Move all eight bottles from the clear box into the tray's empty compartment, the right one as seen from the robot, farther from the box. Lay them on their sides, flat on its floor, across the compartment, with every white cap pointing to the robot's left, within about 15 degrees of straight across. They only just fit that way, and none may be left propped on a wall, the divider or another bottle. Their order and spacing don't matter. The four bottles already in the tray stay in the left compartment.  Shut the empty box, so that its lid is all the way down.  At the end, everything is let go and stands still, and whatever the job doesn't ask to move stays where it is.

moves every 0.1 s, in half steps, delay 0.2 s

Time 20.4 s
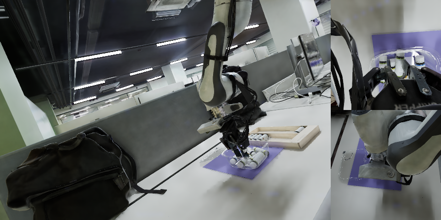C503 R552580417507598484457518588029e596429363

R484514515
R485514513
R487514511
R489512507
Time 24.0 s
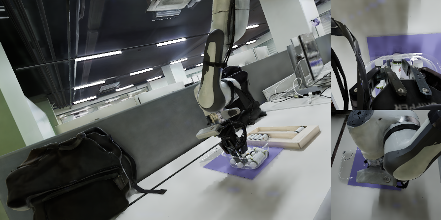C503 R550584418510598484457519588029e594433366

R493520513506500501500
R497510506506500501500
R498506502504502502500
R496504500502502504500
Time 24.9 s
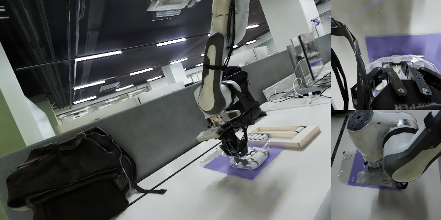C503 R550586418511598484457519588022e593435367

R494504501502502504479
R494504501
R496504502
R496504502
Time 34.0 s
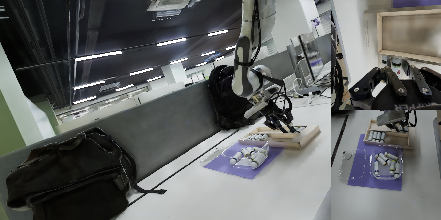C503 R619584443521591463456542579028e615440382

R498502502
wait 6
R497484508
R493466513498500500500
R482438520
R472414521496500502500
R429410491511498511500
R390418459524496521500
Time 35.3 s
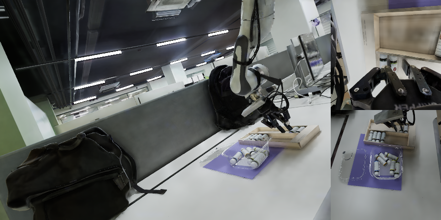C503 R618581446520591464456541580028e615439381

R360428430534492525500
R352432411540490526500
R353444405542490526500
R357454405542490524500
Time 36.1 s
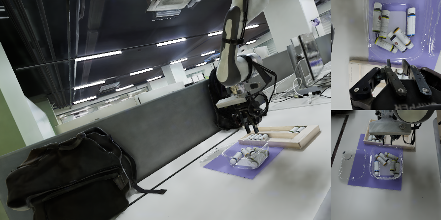C503 R572567436494600501441495580028e610421361

R394538453529496515500
R424560472519498510500
R459572492510502505500
R479574508
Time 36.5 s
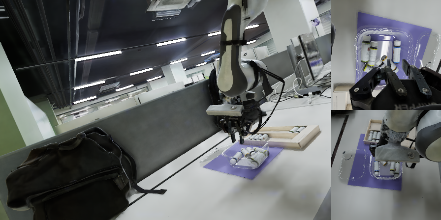C503 R555569429485597517438477575028e605421358

R486560519
R483542524
R486524521
R489512513
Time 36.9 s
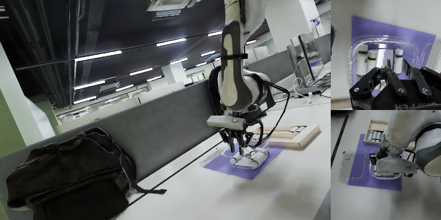C503 R551578429483597519438475574028e600427363

R493508505
R498506502
R498504500
R498504498
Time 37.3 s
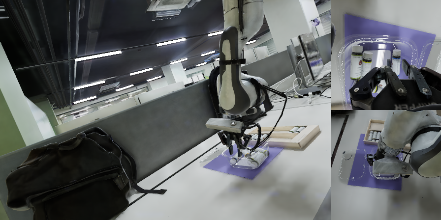C503 R550580431483597520438474574028e598430365

R498504498
R498504498
hold
hold
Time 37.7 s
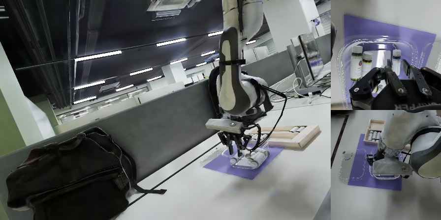C503 R550580431484597520439474575028e598430365

hold
hold
hold
hold
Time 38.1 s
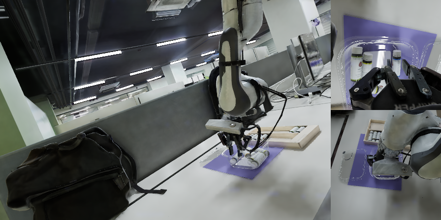C503 R549580431484597520439474575028e597430365

hold
R493516507500498502500
R488532515502494502500
R498536504500494502500
R507536491500494502500
R519512476500492502500
R528492461498492500500
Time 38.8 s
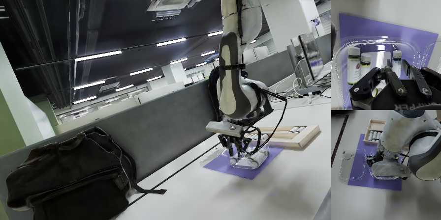C503 R549583432483596521440473575028e596432366

R533478455494492497500
R533468453490492495500
R514478477498482502500
R496490502505472509500
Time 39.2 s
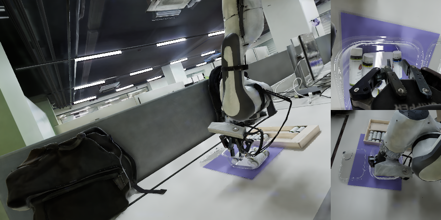C503 R551583430483596522440472575028e597432367

R486494519509466511500
R483498528511466511500
R492496515505476507500
R498490502502486502500
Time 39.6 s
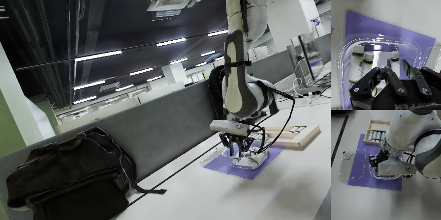C503 R549582431477595522434468568028e601432369

R498488496500492500500
R497488494500492500500
R497488494500492500500
R499488494500492500500
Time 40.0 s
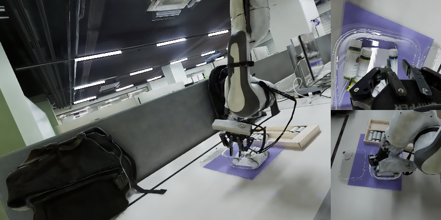C503 R550582432475594523431466564028e604433372

R499488494500492500500
R499488494500492498500
R500488496500494498500
R502490496
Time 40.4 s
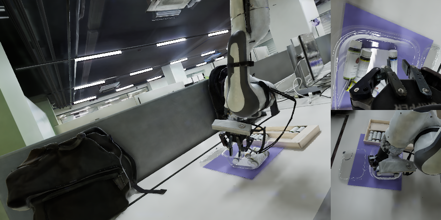C503 R549582432475594522431466564028e604433372

R505492494
R507496493
R507498493
R505500494
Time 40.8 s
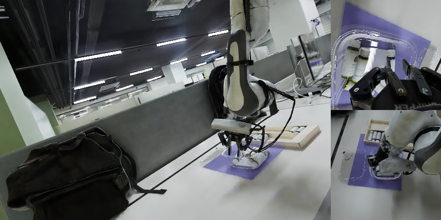C503 R549581432474594523429465562028e604432371

R502500496
hold
hold
hold
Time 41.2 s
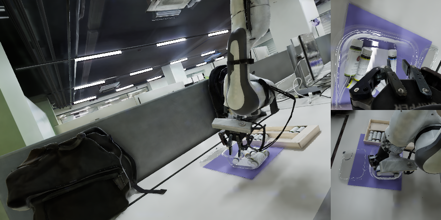C503 R549580432475594522429467562028e605432371

hold
R495514508502500500500
R491530513504502500500
R490538515
R488544517506502501500
R488546521508502501500
R488546521508502501500
R493528513506502501472
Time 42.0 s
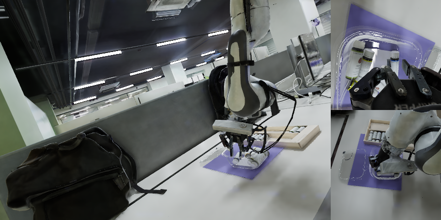C503 R549583431475595521429467562028e604433372

R500512504504502502472
R499504506504502502475
R499504506504502502479
R508484497502500502479
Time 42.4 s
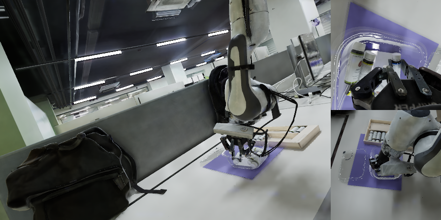C503 R549585431475595521428468562022e603434373

R515464487500500502479
R525436486496502496490
R531412489495504487490
R546388505483508474490
R554370520472512463490
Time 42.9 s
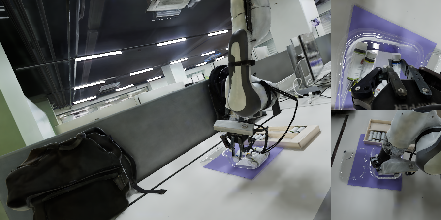C503 R550582430476595520428469562022e605431370

R586408543466524454490
R610454561467534452490
R638494570469538449490
R653520574471540447490
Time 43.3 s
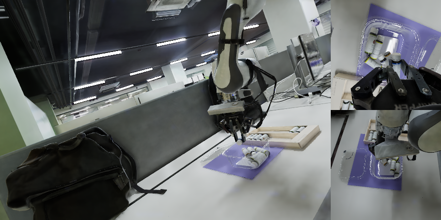C503 R562566431496600505427494569022e607421359

R655534578475538449490
R651542581479536452490
R644556583486530456490
R640568582490524463490
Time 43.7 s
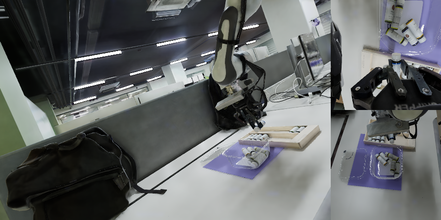C503 R588564438520597486443523579021e607423362

R623572577493518469490
R611570572495514473490
R578556560496510479490
R551544551500506484490
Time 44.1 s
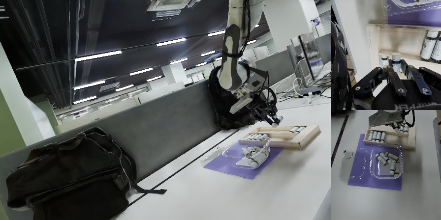C503 R611570446534591475459539582021e606432372

R513526531501504492490
R488512515504502496490
R483506512
R483506512
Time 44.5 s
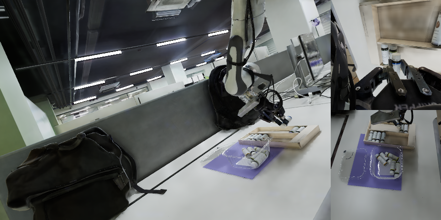C503 R621575449538588471464543583021e606439377

R483506512
R483506512
R483506512
R485506511
R491506511
R499508510
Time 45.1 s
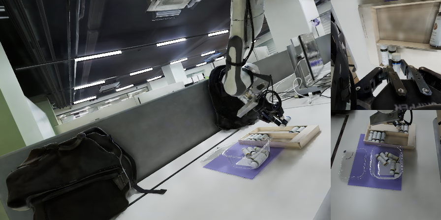C503 R619575450538588472465542583021e605439377

R503508508
R505508507
R503508506
R502506504
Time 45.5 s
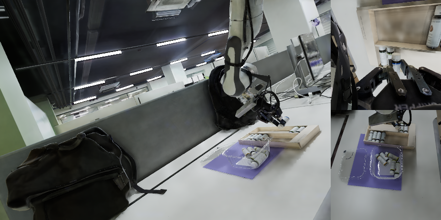C503 R618575450539588472465542584021e605439377

R498504502
hold
hold
hold
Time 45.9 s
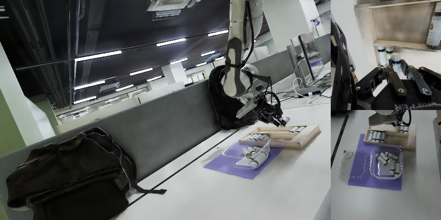C503 R618576451539588473465541584021e605440378

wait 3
R497512508500496498490
R492526515503494494490
R486534515503496494490
R483538508503496494490
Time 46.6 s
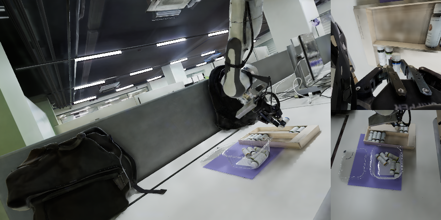C503 R618576451539588473465541584021e604440378

R487538505498498504490
R490536503492500515490
R496530500485502527490
R499528494476502538490
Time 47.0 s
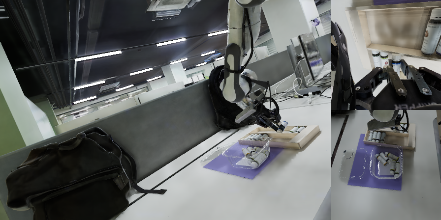C503 R616581452540588474464541584021e603444379

R499524492476500538490
R501518490478500534490
R497510492484498522490
R493502491489498513490
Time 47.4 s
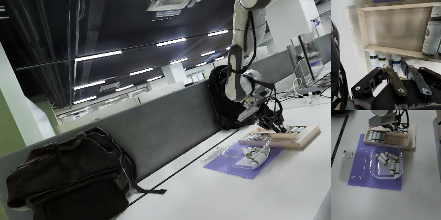C503 R617585452526591467459541581021e608446383

R497494486494496503514
R502488482496496500507
R502488482496496500507
R502488482
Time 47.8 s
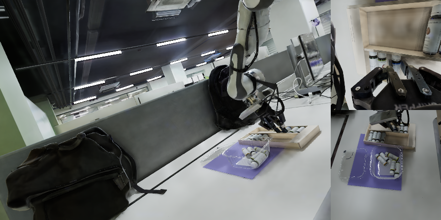C503 R617586452521591465457541580025e611447384

R502488482
R502488482
R502488482
R499488486
R499490490
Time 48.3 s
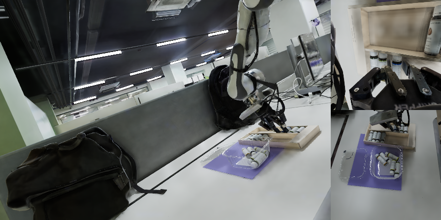C503 R617586451522591464456542580028e611446384

R501492494
R502496498
hold
hold
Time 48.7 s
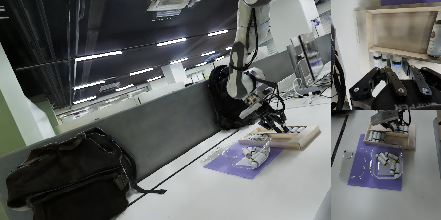C503 R617584450522591464455542579028e611445383

R502504502
R500504502
hold
hold
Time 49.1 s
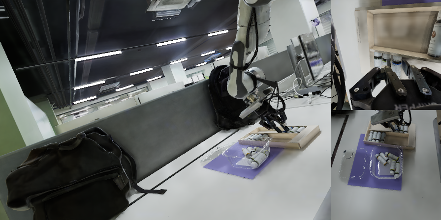C503 R617584449522591464455542579028e611444383

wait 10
R497484508
R493464513498500498500
R478436520500496502500
R463412524499494506500
R425412488511476527508
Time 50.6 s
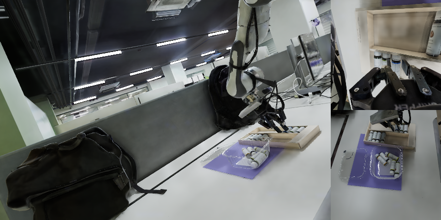C503 R617582450522590463455543578028e612444383

R391418449521460546508
R364432418531446555506
R358438397536438558500
R360450391543434553500
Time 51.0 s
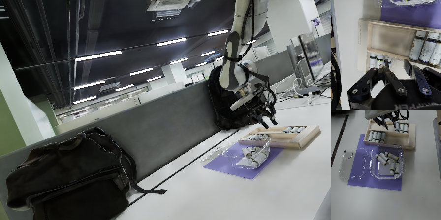C503 R602572452512595473436528571036e613435376

R364464392545432549500
R370478394550434543500
R375488401552434539500
R421518430543450528500
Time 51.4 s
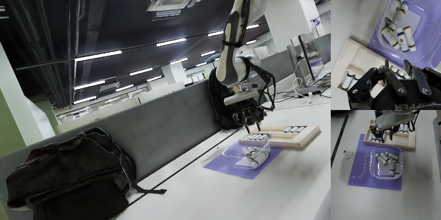C503 R575568439490599494411494545036e614423366

R464544458532466517500
R507552489519482508500
R525554509512494503500
R525538513508500503500
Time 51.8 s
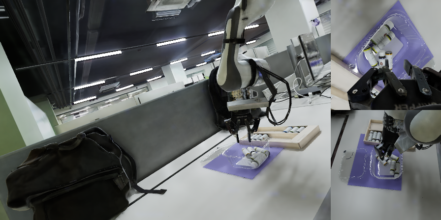C503 R562571430478597507405477521036e615421364

R515520512506502501500
R507506509506502501500
R503500508506502501500
R505498507506502501500
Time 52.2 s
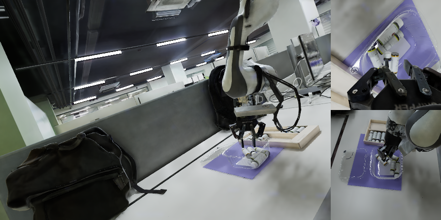C503 R565576430477597508405476518036e616425368

R506500505506504501500
R506502503
R506502497
R505502494
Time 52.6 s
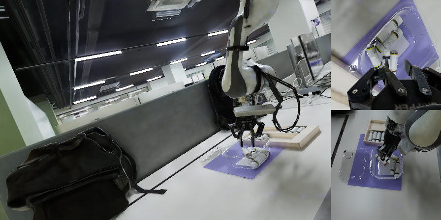C503 R565576432476597510405475519036e616425369

R503500494
hold
hold
hold
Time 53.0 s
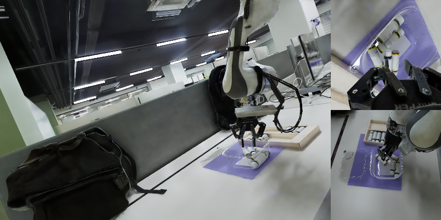C503 R565577431476597511405475519036e616425369

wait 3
R505480494496504498500
R505464486494506495500
R502438482491514493500
R498418476485520490500
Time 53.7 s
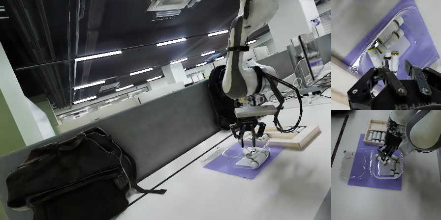C503 R565576431477597511405475519036e615425368

R490420477474540483500
R486430478464560476500
R484464482459578466500
R487498487458588458500
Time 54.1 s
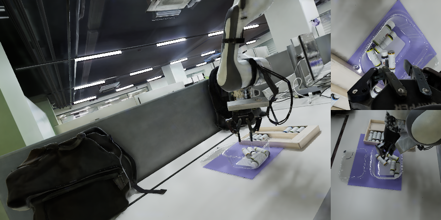C503 R563568429482598506407481532036e612420360

R495518485463590452500
R501528488467588450500
R505550492474570457500
R506566497481552466500
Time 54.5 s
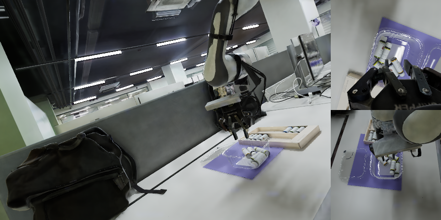C503 R559564424498599489428506569036e604419355

R512580499489536473500
R514584499492526479500
R514572501494518481500
R510558505495514485500
